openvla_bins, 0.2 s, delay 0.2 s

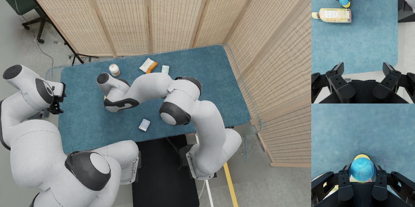R -272 -14 1128, 1 36 93, 5 93 -36, 46. L -506 1 866, 0 35 94, 5 94 -35, 85. Camera 1114, 0 -35 -94

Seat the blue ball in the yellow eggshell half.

128 129 132 128 128 128 137 128 128 128 128 128 128 255
